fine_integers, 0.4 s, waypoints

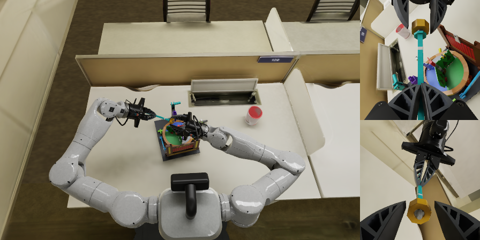R 428 51 298, 45 88 -16, 59 -16 79, 41. L 471 146 285, 17 -77 -61, -78 28 -56, 8. Camera -106 45 1272, 48 -3 -87, -4 -100 1
42806,5072,29807,-12291,-19648,-19558,4102,47073,14577,28474,12456,-23074,12334,769

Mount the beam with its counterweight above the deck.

42544,5170,29773,-3676,-27733,-22249,4221,47074,14567,28486,12531,-22973,12405,0
